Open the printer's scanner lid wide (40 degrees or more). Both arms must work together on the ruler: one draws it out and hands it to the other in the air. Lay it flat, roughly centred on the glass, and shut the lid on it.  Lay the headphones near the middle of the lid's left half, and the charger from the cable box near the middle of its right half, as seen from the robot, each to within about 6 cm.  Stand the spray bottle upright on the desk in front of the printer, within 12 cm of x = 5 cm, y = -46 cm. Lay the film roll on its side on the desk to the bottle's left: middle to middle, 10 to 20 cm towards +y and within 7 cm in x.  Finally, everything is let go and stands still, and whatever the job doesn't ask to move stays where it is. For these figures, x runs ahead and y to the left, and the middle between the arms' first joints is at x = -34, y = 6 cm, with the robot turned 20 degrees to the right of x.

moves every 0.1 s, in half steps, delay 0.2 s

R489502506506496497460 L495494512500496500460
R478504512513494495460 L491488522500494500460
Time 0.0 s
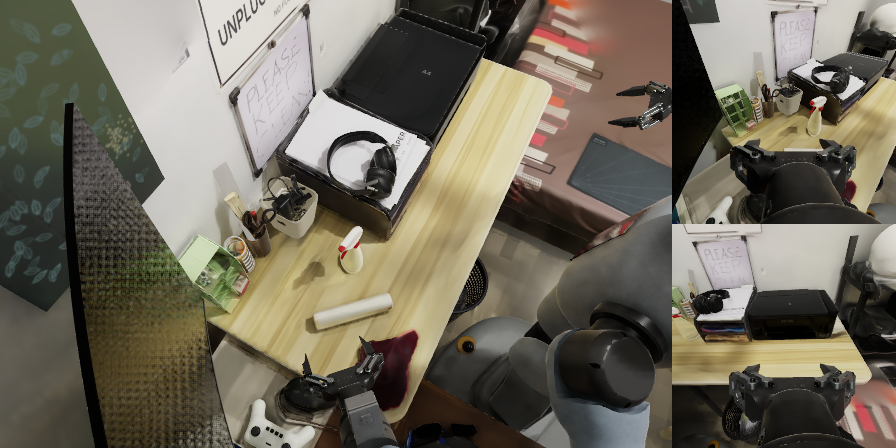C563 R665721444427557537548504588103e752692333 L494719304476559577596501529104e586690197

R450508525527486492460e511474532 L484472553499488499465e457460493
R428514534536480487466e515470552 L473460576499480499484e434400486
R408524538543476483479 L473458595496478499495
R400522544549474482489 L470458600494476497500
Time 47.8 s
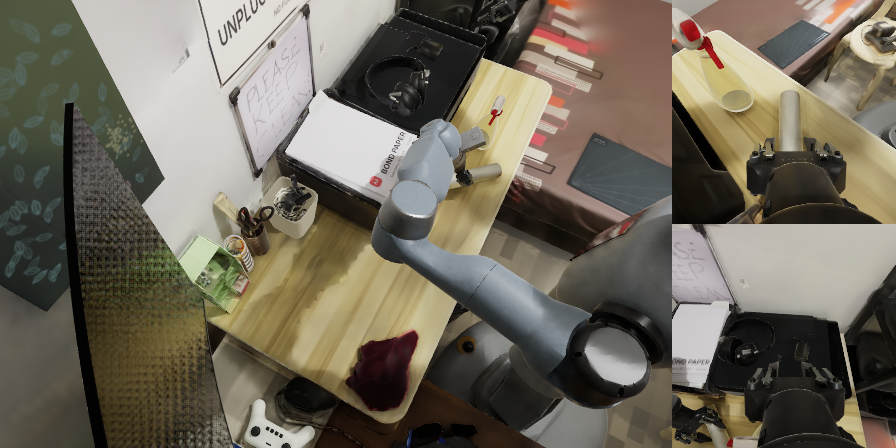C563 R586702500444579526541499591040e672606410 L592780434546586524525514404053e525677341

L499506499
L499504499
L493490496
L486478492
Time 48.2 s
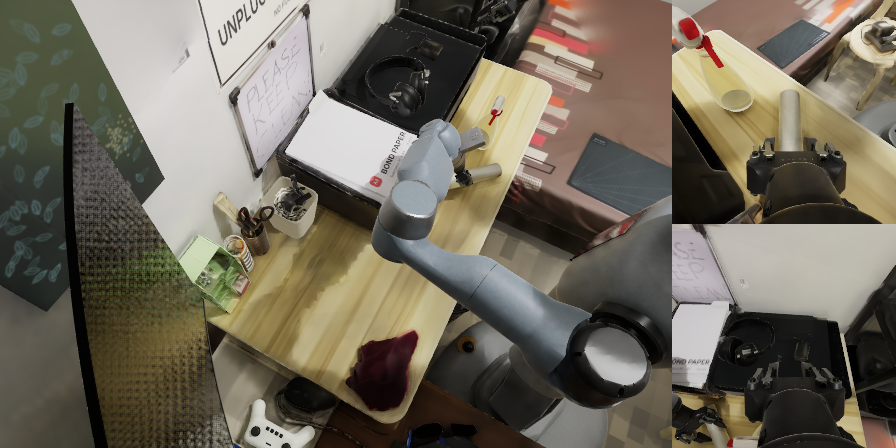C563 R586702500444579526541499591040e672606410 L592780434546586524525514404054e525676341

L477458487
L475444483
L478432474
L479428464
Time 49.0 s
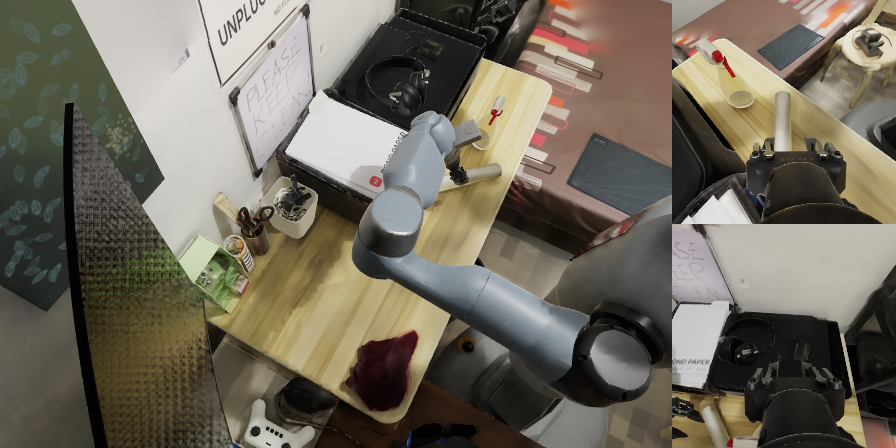C563 R586702500444579526541499591040e672606410 L583762424545586524525513404054e515666329

L504480484
L501490496
L503496500
L503496500
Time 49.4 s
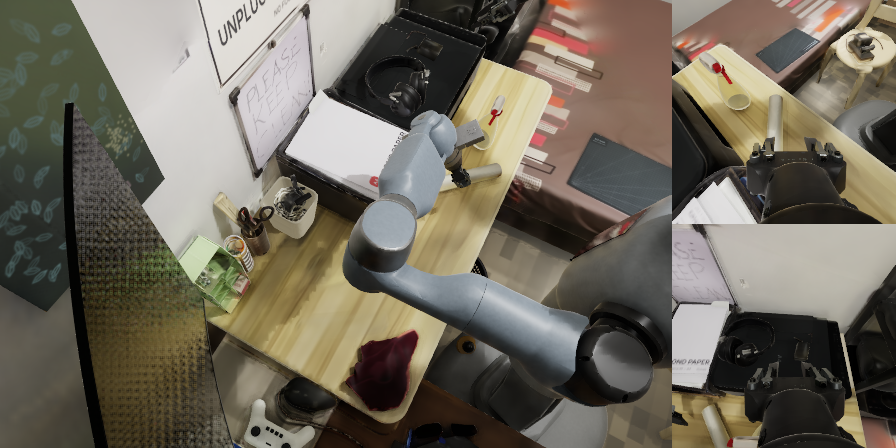C563 R586702500444579526541499591040e672606410 L582755419545586524524514404054e512662323

hold
hold
hold
hold
hold
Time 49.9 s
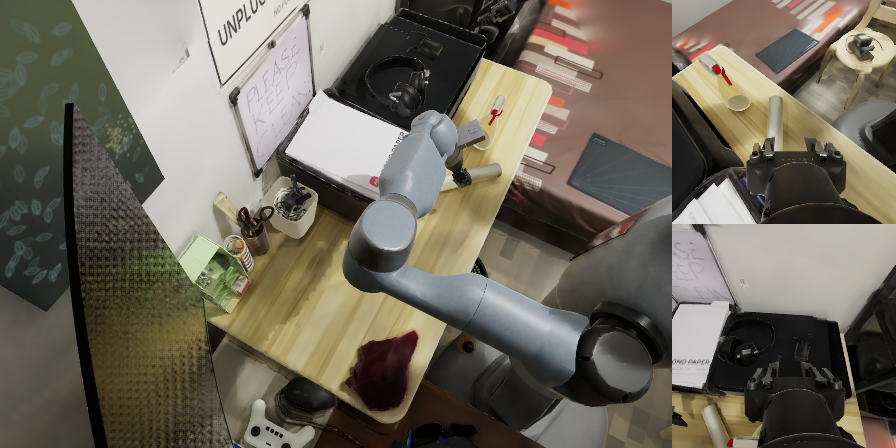C563 R586702500444579526541499591040e672606410 L583755419545586524524513404054e512662323

hold
hold
hold
hold
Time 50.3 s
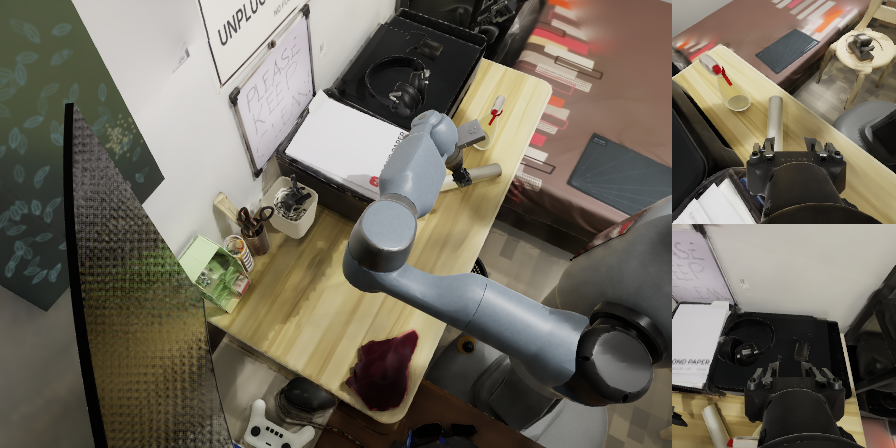C563 R586702500444579526541499591040e672606410 L583755419545586524524514404054e512662323

hold
hold
hold
hold
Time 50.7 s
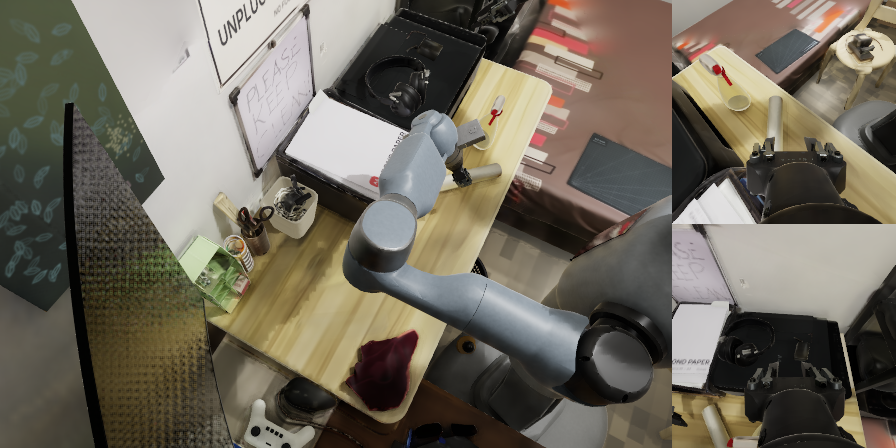C563 R586702500444579526541499591040e672606410 L583755419545586524524514404054e512662323

hold
hold
hold
hold
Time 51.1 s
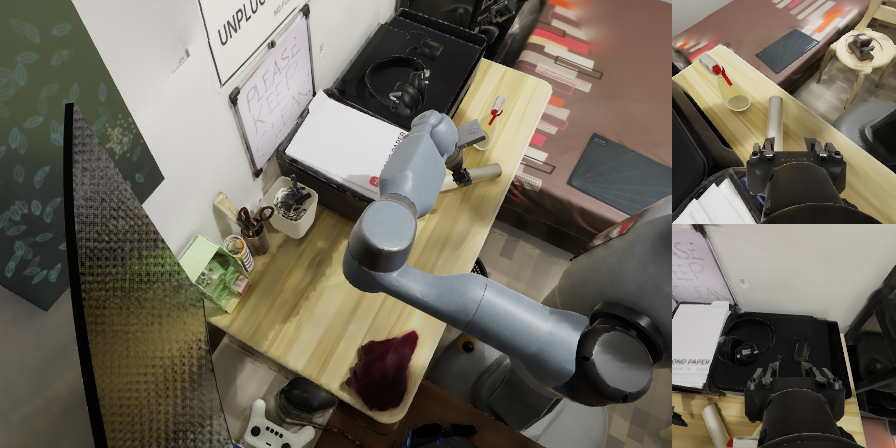C563 R586702500444579526541499591040e672606410 L583755419545586524524514404054e512662323

done
